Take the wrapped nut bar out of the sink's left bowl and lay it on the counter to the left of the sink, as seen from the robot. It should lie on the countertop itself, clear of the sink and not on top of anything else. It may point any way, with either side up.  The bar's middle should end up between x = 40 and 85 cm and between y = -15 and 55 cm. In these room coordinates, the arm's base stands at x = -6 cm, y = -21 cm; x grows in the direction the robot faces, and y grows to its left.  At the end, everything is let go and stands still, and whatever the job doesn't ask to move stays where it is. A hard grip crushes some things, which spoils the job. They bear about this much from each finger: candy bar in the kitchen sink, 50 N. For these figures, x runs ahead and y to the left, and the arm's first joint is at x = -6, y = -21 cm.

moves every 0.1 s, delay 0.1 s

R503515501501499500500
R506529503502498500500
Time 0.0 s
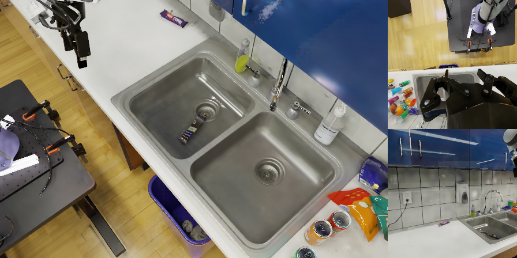C560 R421672403489596473443516581088e317601379

R506529503
R510537503503497499500
R512541504503497499500
R515547505504496498500
R512537504504497499500
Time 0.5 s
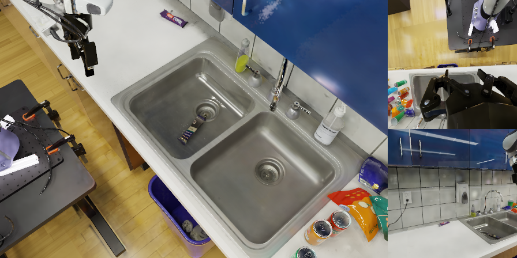C560 R423682404490596474441515579088e319600380

R513538505504497499500
R516539506504496499500
R518544508505496498500
R514536507504497499500
R515538508504497499500
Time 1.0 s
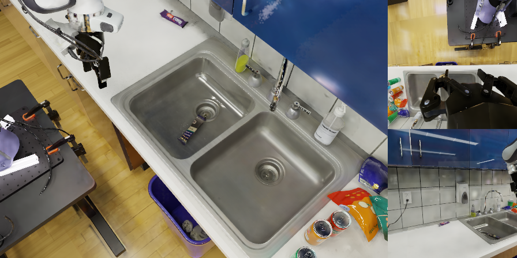C560 R429698405491597476438514578088e326599383

R518538510505496499500
R521543512505496499500
R517534510505497499500
R518536510504497499500
R521537511505497499500
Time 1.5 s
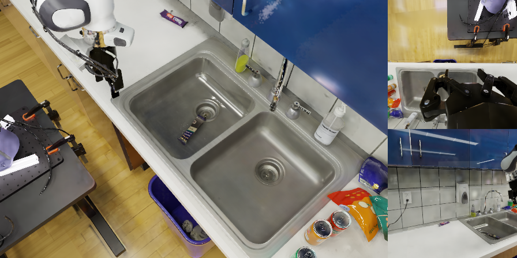C560 R434709407492597478436512576088e333599387

R524541513505496499500
R519533510504497499500
R522534510504497499500
R525535512504497499500
R530537513505496499500
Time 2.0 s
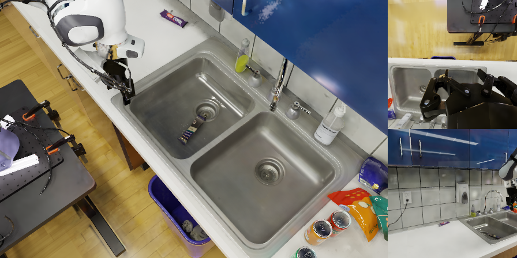C560 R440722410494598481433510574088e343600392

R526530511504497499500
R528531511503497499500
R531533512503497499500
R534536513504496498500
R529529510503497498500
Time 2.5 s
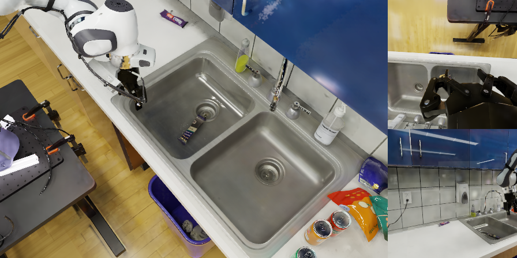C560 R447734413494599485431507572088e354603398

R531531510503497499500
R533532511503497499500
R537535512504496498500
R531529509503497498500
R532532510503497498500
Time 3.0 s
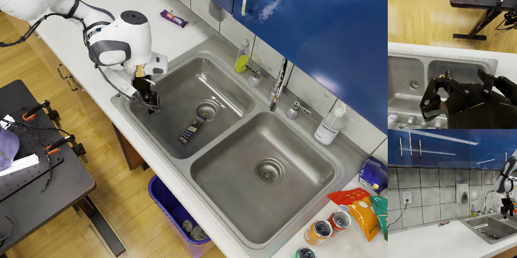C560 R455745417495599487428505569088e365609405

R533533512503497498500
R537536515504496498500
R531529512504497498500
R532531512504497499500
R534532512504497498500
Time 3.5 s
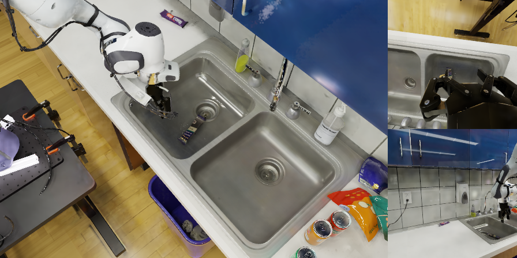C560 R464756420496599489426504567088e376617410

R538535514505496498500
R532528512504497498500
R532531512504497498500
R534533513504497498500
R537536515505497498500
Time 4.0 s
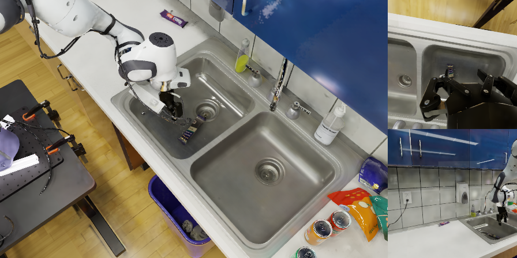C560 R472767423497600492424503565088e385626412

R531530513504497498500
R532532513504497498500
R533534513504497498500
R536538515505497497500
R531531512505497497500
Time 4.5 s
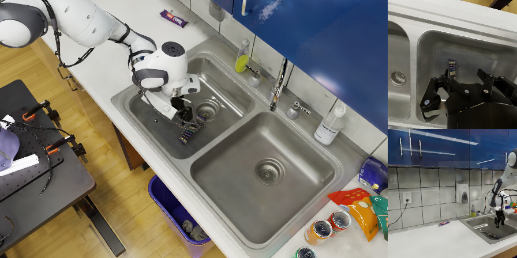C560 R481778426497600494421501562088e394637413

R531534511505497497500
R530536512505497498500
R531538513505497498500
R528532511504498498500
R523531509504499498500
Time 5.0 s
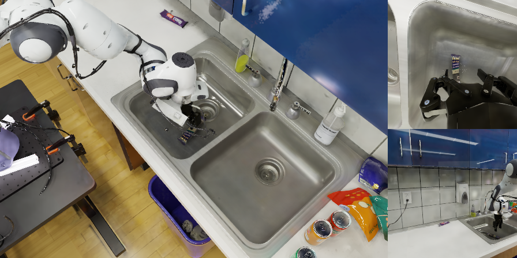C560 R488790429498600497419500559088e401649413

R519527508503499498500
R516524508503499498500
R515520507503499498500
R514517506503500498500
R513514505503500498500
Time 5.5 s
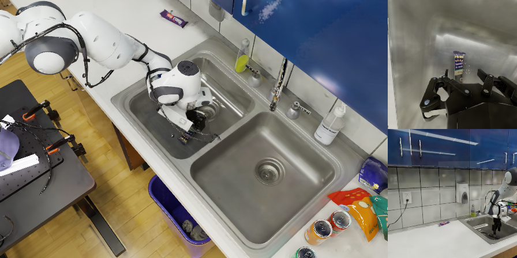C560 R492800430498600498419500558088e404660413

R512512505503500498500
R511510505503500498500
R510510505503500498500
R510509505502500498500
R509507504502500498500
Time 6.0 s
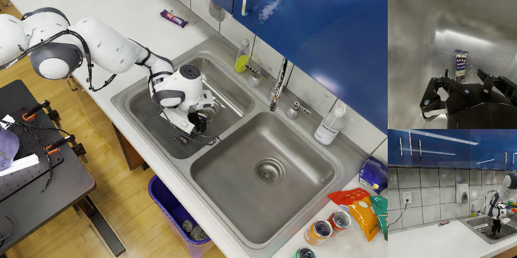C560 R493805431498600498419500558088e405664413

R508504504
R507502504
R507500504
R507499503
R506499503
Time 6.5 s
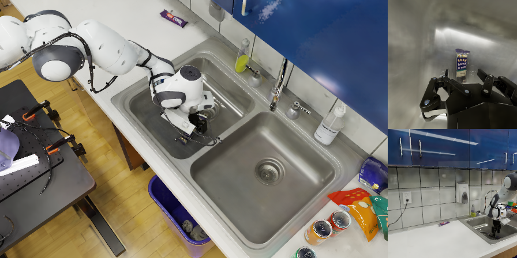C560 R494806431498600498419500558088e406666414

R505500503
R503501502
R502501501
hold
hold
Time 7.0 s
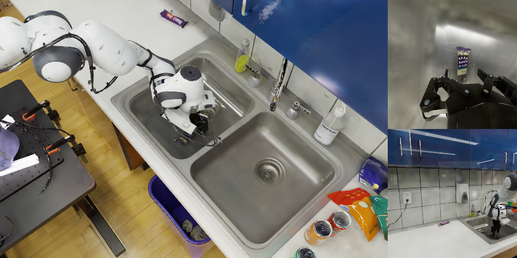C560 R495806432500600500419500558088e406667413

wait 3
R500504502
R500507503500499500500
R501509504
R501511504500498500500
R502510504
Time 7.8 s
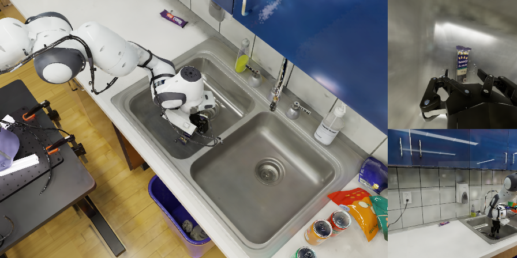C560 R495807433500600500418500558088e406668413

R502509503
R502508502
R502506501
R502505501
R502503500
